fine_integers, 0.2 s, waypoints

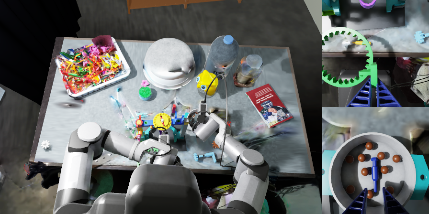R 520 -221 50, 46 0 -89, 1 -100 1, 24. L 269 -45 205, 26 -6 -96, 5 -100 7, 9. Camera 39 -12 1326, 40 0 -91, 5 -100 2
52001,-22134,4983,30494,183,7441,2385,26930,-4470,20514,30498,931,3960,903

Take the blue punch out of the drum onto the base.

51966,-22150,4923,30490,191,7425,2430,28706,-6252,20822,30474,-6,4013,0
